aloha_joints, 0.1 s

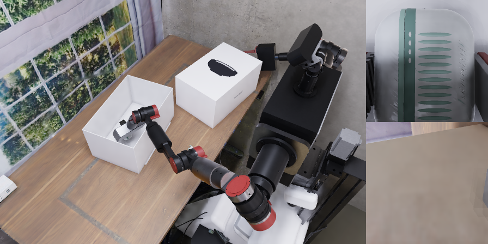R joints 98 -88 -15 -97 64 89 19, 376 -587 138, 94 15 -32, -33 7 -94, 63. L joints -138 -112 113 -35 2 58 -13, 672 136 41, 46 -17 -87, -33 -94 1, 45. Camera -28 759 1190, 34 -55 -76, -85 -52 0
[-2.411, -1.947, 1.975, -0.608, 0.039, 1.005, -0.233, 0.65, 1.704, -1.531, -0.260, -1.701, 1.111, 1.557, 0.337, 0.89]

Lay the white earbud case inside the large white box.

[-2.411, -1.948, 1.976, -0.581, 0.041, 0.977, -0.236, 0.55, 1.701, -1.560, -0.260, -1.736, 1.094, 1.529, 0.342, 0.89]
